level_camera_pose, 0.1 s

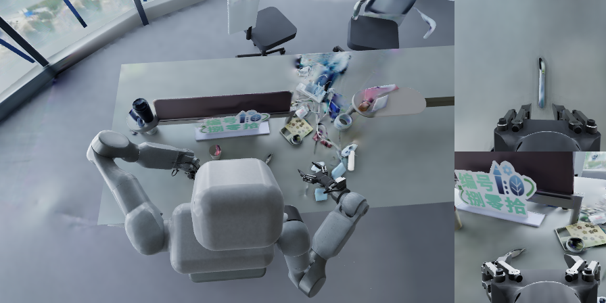R 403 1076 355, -37 58 73, 89 1 45, 89. L -198 1248 354, -1 100 0, 40 1 92, 37. Camera 1292, -1 93 38, 100 1 0
R601769339463558573589501545089 L451812338499600500540501592037

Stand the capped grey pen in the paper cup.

L451812339499600500540500592036
